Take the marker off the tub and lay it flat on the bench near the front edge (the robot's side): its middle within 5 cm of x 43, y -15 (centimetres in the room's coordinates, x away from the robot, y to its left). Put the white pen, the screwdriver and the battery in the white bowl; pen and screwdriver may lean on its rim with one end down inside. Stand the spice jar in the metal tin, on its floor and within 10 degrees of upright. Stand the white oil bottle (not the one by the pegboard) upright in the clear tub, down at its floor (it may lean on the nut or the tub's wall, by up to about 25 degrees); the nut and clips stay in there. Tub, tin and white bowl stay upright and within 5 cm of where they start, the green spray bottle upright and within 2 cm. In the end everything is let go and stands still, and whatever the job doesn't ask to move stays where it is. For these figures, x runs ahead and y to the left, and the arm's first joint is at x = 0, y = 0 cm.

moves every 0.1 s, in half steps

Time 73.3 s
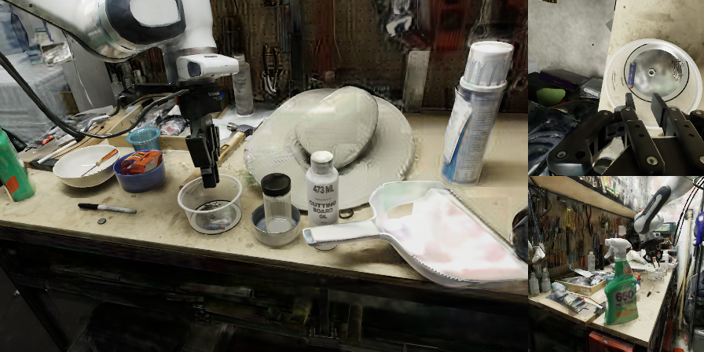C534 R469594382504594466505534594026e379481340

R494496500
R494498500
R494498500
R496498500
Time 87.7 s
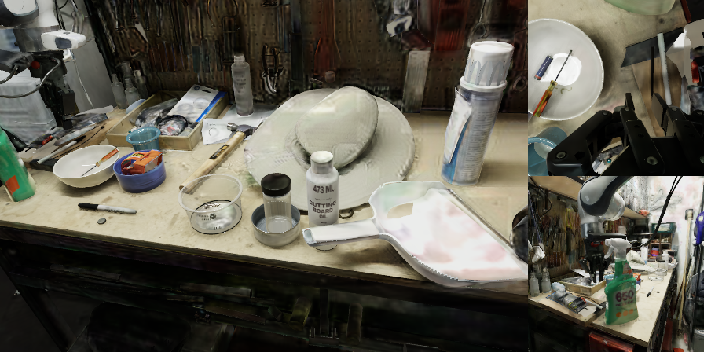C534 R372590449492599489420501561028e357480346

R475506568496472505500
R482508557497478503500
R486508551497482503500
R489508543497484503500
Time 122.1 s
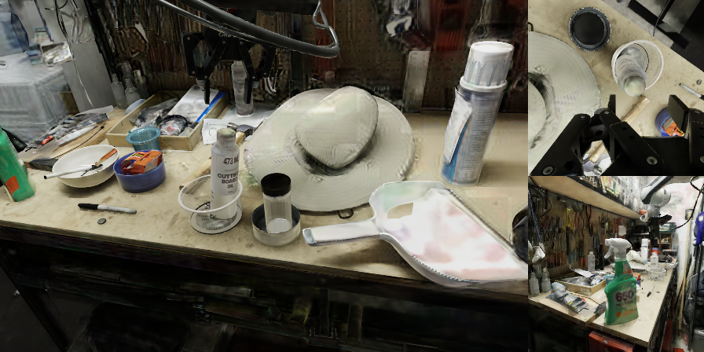C534 R481559387481598494406480473062e391482330

hold
hold
hold
hold
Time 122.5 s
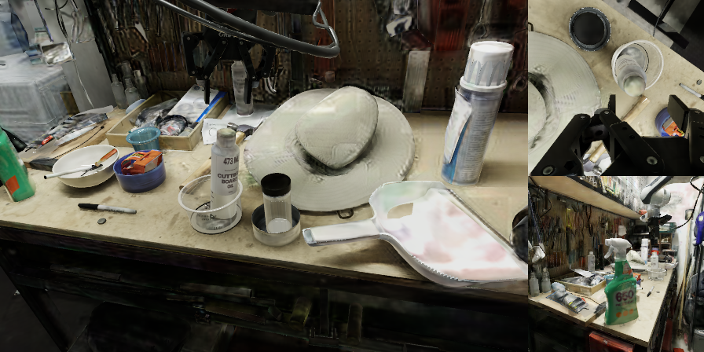C534 R481559387481598494406480473062e391482330

done
